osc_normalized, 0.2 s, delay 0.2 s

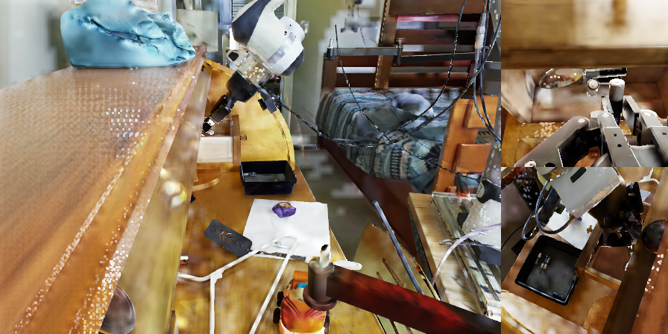R 720 -81 238, 64 23 -73, -32 95 1, 13. Camera 375 808 512, 22 -89 -39, -97 -24 0

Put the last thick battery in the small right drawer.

[0.029, 0.008, -0.025, 0.000, 0.000, 0.000, 1.00]
